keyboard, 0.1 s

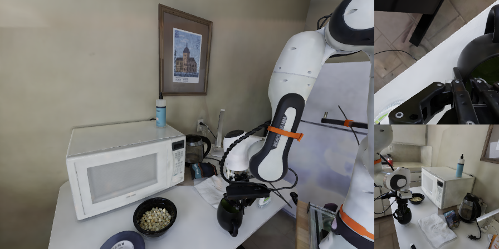R 248 512 496, 21 98 -3, -97 21 9, 9. Camera 606, 1 29 96, 100 -4 0

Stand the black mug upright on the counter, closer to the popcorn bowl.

> x9
